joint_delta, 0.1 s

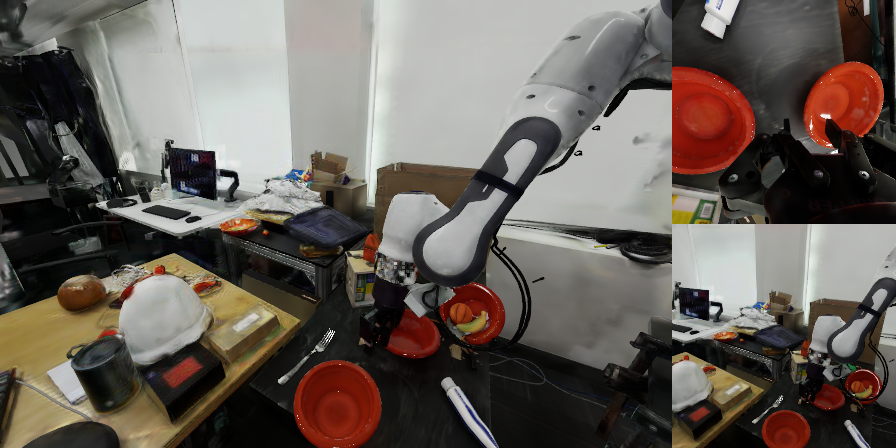R joints -11 52 23 -112 -15 162 15, 569 182 115, -2 23 -97, -2 97 23, 51. Camera 323 524 565, 70 -62 -36, -66 -75 1

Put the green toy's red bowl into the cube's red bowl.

R508522502515504522506495
